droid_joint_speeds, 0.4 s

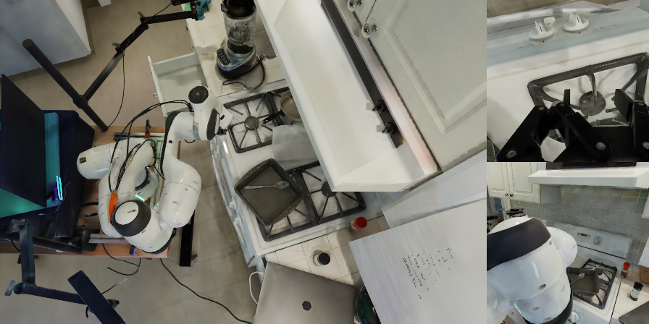R joints -73 71 99 -154 -84 114 78, 359 237 110, 18 18 -97, -14 98 15, 56. Camera 457 -399 1404, -1 34 -94, 100 2 0

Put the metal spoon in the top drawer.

[-0.20, 0.00, -0.01, 0.11, 0.02, -0.05, -0.27, 0.43]
